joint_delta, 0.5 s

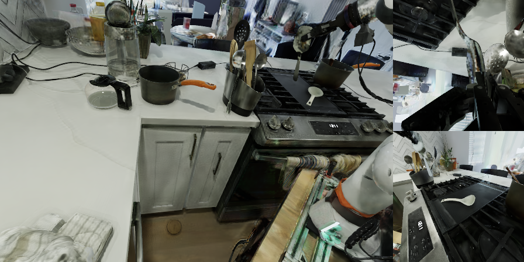R joints -8 -46 -27 -145 0 147 -27, 414 -273 347, 73 -13 -68, 16 99 -1, 4. Camera 230 625 475, 43 -64 -63, -75 -65 16

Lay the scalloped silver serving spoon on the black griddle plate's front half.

R543521395508435499298496
